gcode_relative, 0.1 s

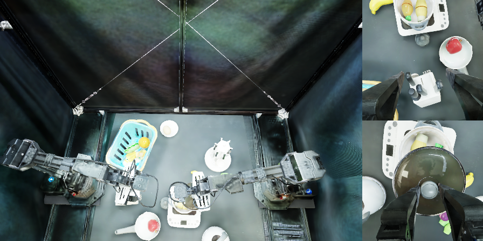R -65 -66 169, -4 26 -97, 99 15 0, 26. L -55 160 238, -9 -48 -87, -99 16 1, 62. Camera -233 3 1240, 44 0 -90, 1 -100 1

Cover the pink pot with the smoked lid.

T1 G91 G1 X-0.4 Y1.3 Z-1.3 A0.0 B0.0 C0.0 S15.8
T2 G91 G1 X0.0 Y0.0 Z0.0 A0.0 B0.0 C0.0 S62.8
